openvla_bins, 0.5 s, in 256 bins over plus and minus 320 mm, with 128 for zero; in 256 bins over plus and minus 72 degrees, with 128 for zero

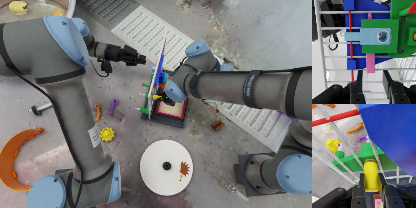R 20 -30 859, -75 24 62, 22 -79 57, 21. L -58 -204 866, 97 23 -4, -4 34 94, 31. Camera 973, 3 -34 -94

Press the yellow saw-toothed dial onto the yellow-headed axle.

126 128 128 128 128 128 0 128 128 128 128 128 128 89
